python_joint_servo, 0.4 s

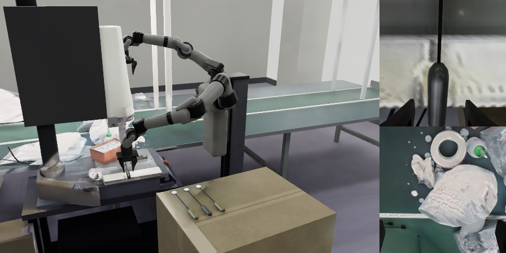R joints -130 24 -133 -36 67 -12 -99, 491 -281 485, 0 0 -100, 100 0 0, 89. L joints -67 29 -69 -69 -4 26 -71, 589 174 85, -1 -1 -100, -100 5 1, 41. Torso joints 547. Base. Camera 846 1687 867, -34 -88 -34, -93 36 0
right.servo_j([-2.275, 0.418, -2.326, -0.622, 1.173, -0.214, -1.734])
right.gripper.move(0.089)
left.servo_j([-1.176, 0.514, -1.198, -1.200, -0.065, 0.446, -1.239])
left.gripper.move(0.041)
torso.move(0.547)
base.move(0.000, 0.000, 0.000)

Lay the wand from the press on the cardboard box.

left.servo_j([-1.164, 0.510, -1.198, -1.197, -0.075, 0.442, -1.234])
left.gripper.move(0.042)
